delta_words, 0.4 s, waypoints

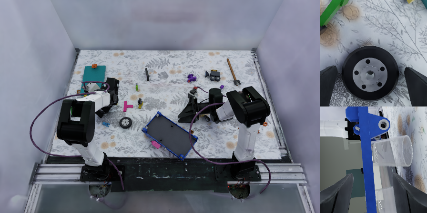R 92 862 442, -99 11 -6, 11 99 0, 46. L -315 911 531, -61 71 35, 51 0 86, 78. Camera 937, -1 86 50, 100 1 0

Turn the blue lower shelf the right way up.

R right 0 close 1 L right 11 up 24 near 9 tipaway 0 open 1
